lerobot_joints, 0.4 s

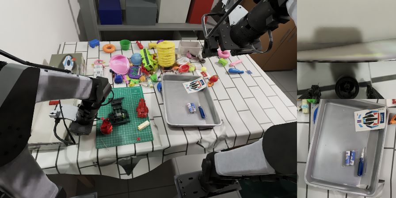R joints -14 78 100 -84 -6 -12, 280 -278 322, 48 -1 -88, -1 -100 1, 94. L joints -25 100 55 -50 -25 -106, 263 187 28, 9 42 -90, 98 -19 1, 42. Camera -67 27 578, 61 -18 -77, -20 -98 7
{"right_j1.pos": -14.0, "right_j2.pos": 77.5, "right_j3.pos": 99.8, "right_j4.pos": -83.7, "right_j5.pos": -6.0, "right_j6.pos": -12.5, "right_grip.pos": 100, "left_j1.pos": -25.1, "left_j2.pos": 100.4, "left_j3.pos": 54.6, "left_j4.pos": -50.4, "left_j5.pos": -25.1, "left_j6.pos": -106.1, "left_grip.pos": 45}

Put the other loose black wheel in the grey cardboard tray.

{"right_j1.pos": -14.0, "right_j2.pos": 77.5, "right_j3.pos": 99.8, "right_j4.pos": -83.7, "right_j5.pos": -6.0, "right_j6.pos": -12.5, "right_grip.pos": 100, "left_j1.pos": -24.8, "left_j2.pos": 102.8, "left_j3.pos": 54.4, "left_j4.pos": -48.4, "left_j5.pos": -25.5, "left_j6.pos": -106.3, "left_grip.pos": 45}
